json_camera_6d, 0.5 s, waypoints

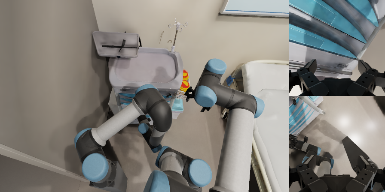R 275 51 823, -2 58 81, 72 57 -40, 85. L -69 90 1327, -40 -79 47, -84 52 16, 85. Camera 1008, 3 -57 -82
{"right": {"position": [0.275, 0.051, 0.823], "rotation": [0.696, -0.573, 0.431, 0.717, 0.574, -0.396], "gripper": 0.085}, "left": {"position": [-0.069, 0.090, 1.327], "rotation": [0.369, 0.329, 0.869, -0.840, 0.519, 0.160], "gripper": 0.085}}

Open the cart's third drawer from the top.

{"right": {"position": [0.275, 0.051, 0.823], "rotation": [0.696, -0.573, 0.432, 0.717, 0.574, -0.396], "gripper": 0.085}, "left": {"position": [-0.041, 0.176, 1.376], "rotation": [0.316, 0.458, 0.831, -0.947, 0.203, 0.248], "gripper": 0.085}}
